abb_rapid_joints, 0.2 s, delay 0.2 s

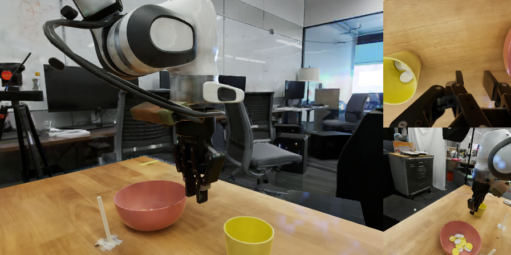R joints 5 21 -7 -126 2 147 1, 554 -22 107, -1 -2 -100, 8 100 -2, 34. Camera 270 -352 296, 63 76 -14, 77 -64 -2
MoveAbsJ [5.4,20.8,-7.4,-126.0,2.4,147.0,1.2], vmax, fine, tool0;
g_MoveTo 33.6;

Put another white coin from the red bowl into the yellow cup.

MoveAbsJ [21.5,26.7,-9.9,-123.0,-4.4,146.4,31.8], vmax, fine, tool0;
g_MoveTo 38.8;
